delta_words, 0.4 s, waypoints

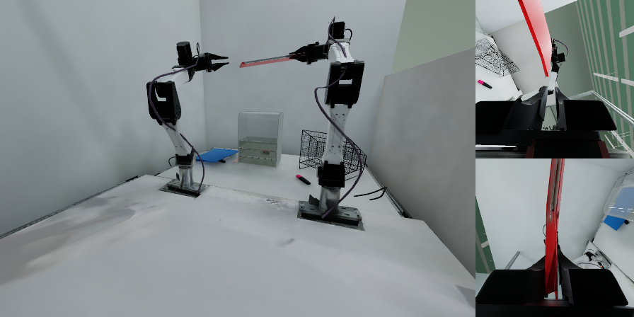R 256 -195 999, -73 -3 68, 12 98 18, 11. L -57 -173 985, 95 -20 25, -12 -95 -28, 15. Camera 399, 0 29 96, 100 0 0

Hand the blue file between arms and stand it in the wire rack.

R close 11 L left 1 down 1 away 5 tipnear 2 ccw 1 close 1
